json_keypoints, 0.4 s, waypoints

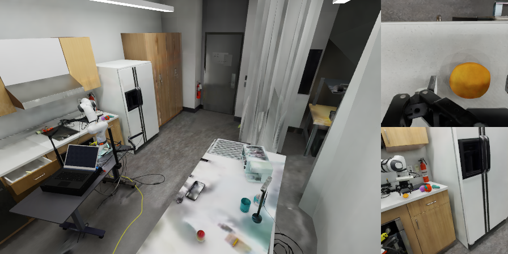R 457 -453 230, 6 11 -99, 23 96 12, 88. Camera -1600 1720 1543, 19 -86 -48, -98 -21 0
{"arm": {"points": [450.6, -466.5, 348.7, 444.7, -505.2, 223.1, 470.0, -401.0, 236.2]}}

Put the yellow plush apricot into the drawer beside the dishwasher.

{"arm": {"points": [450.2, -463.0, 333.0, 448.9, -502.8, 207.6, 472.9, -398.4, 220.6]}}
